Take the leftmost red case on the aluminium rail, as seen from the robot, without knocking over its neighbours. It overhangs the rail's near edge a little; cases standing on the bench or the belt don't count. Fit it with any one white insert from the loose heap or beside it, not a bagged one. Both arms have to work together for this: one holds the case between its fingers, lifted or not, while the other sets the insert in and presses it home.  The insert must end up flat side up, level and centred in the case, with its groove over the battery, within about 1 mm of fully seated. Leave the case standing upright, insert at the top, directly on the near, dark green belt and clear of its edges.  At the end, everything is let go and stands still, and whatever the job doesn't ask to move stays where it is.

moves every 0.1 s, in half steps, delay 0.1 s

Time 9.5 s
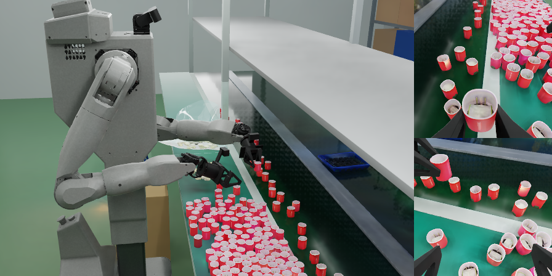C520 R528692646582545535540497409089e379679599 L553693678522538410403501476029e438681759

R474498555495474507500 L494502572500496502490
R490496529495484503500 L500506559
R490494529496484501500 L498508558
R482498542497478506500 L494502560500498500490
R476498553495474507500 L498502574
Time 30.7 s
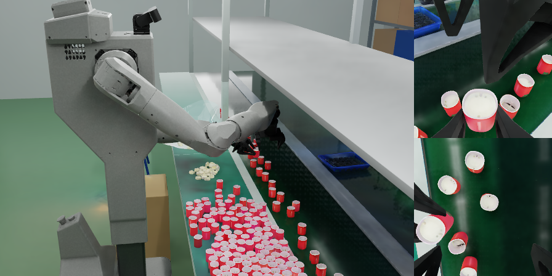C520 R572696733500596528600498506089e503649635 L559702736585537463460502408029e404687755

R479512535507494505500 L498538488498462502490
R477524537507494505500 L496548487498476502490
R472530539507492505500 L496552487498488502490
R470528538507492505500e478520529 L496552497500494502490
R471512536507494505500e480516526 L495538503
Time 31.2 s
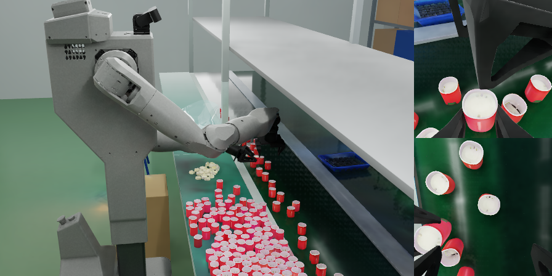C520 R573705733500596527600498507089e500651637 L559711735591536479478501403029e401690741

R470508538507494505500 L496530497
R474504539509494505500 L496530497
R477500537509494505500 L496526497
R475500537507494505500 L496526497
R477498535507494505500 L499522496
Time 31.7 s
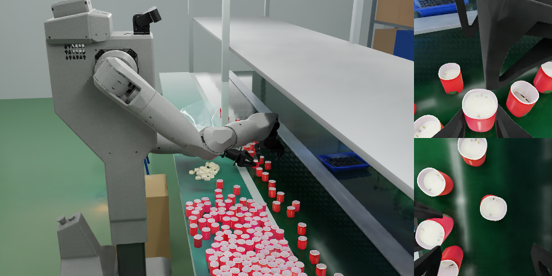C520 R572710733499596527600499507089e498654639 L558716735591536480478500402029e400690740

R477492537508494503500 L499518496
R476494539508494503500 L499520496
R475496537508494503500 L499520496
R476492539509494505500 L497518495
R477488537509494505500 L499510496
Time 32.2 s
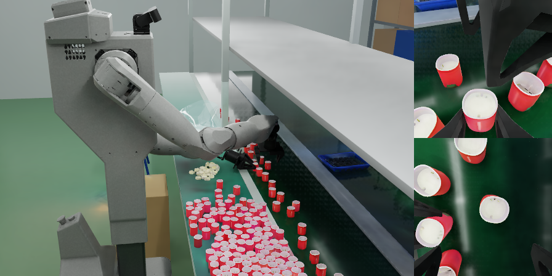C520 R572713733499596527600499507089e497654640 L558719735591537480478500402029e400690740

R477484537508494503500 L499504496
R477480537508494503500 L499504496
R479480537508494503500 L499506496
R479482535509494505500 L499506496
R484484530506494503500 L499504496
